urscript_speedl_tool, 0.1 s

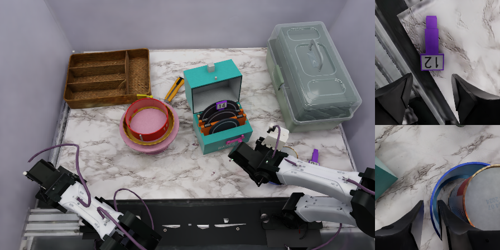R 265 882 374, 40 54 74, 89 -3 -46, 19. L -409 908 234, -46 86 23, 44 0 90, 55. Camera 956, -1 88 48, 100 1 0

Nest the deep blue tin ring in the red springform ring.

speedl(in_tool([0.018, -0.001, -0.006, 0.00, 0.00, 0.00]), a=5) # right
rq_move(255) # right
speedl(in_tool([0.000, 0.000, 0.000, 0.00, 0.00, 0.00]), a=5) # left
rq_move(80) # left
